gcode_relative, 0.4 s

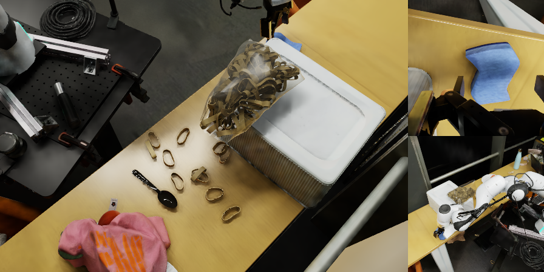R 648 494 52, 26 3 -97, 7 100 5, 89. Camera 821 -320 900, -21 40 -89, 87 49 1

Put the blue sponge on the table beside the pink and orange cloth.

G91 G1 X1.6 Y0.1 Z-6.0 A-0.3 B-0.1 C0.1 S88.8
